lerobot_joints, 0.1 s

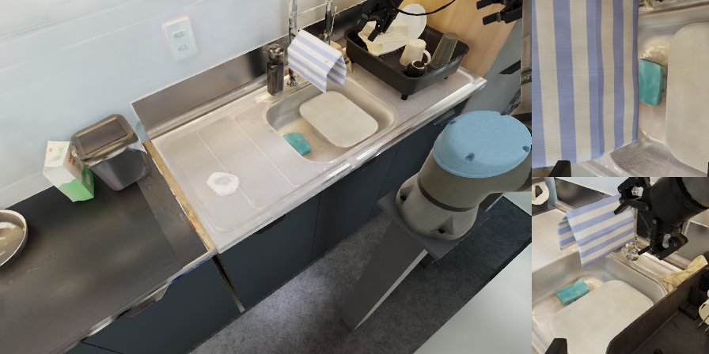R joints -109 -106 -161 33 142 -46, 327 -291 321, 63 62 -47, 70 -71 0, 88. L joints -124 -139 -68 -95 126 -45, 551 -77 239, 0 71 -70, 0 -70 -71, 88. Camera -98 713 800, 52 -29 -80, -56 -83 -6
{"right_j1.pos": -109.0, "right_j2.pos": -105.8, "right_j3.pos": -160.8, "right_j4.pos": 33.5, "right_j5.pos": 142.2, "right_j6.pos": -45.9, "right_grip.pos": 100, "left_j1.pos": -123.5, "left_j2.pos": -138.8, "left_j3.pos": -67.7, "left_j4.pos": -94.7, "left_j5.pos": 126.1, "left_j6.pos": -44.7, "left_grip.pos": 100}

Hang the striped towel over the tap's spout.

{"right_j1.pos": -109.0, "right_j2.pos": -105.8, "right_j3.pos": -160.8, "right_j4.pos": 33.5, "right_j5.pos": 142.2, "right_j6.pos": -45.9, "right_grip.pos": 100, "left_j1.pos": -124.3, "left_j2.pos": -137.0, "left_j3.pos": -68.8, "left_j4.pos": -95.7, "left_j5.pos": 125.7, "left_j6.pos": -45.5, "left_grip.pos": 100}
